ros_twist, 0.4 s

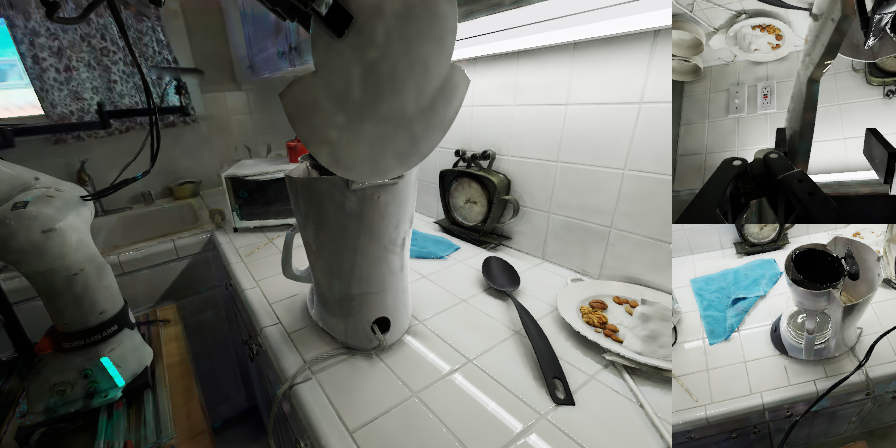R 357 -382 462, 74 -16 -65, 25 97 5, 60. Camera 159 -707 403, 45 81 -37, 85 -52 -10

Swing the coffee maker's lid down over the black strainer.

twist: {linear: {x: 0.058, y: 0.191, z: -0.045}, angular: {x: -0.74, y: 0.22, z: 0.01}}
gripper: {position: 0.060}
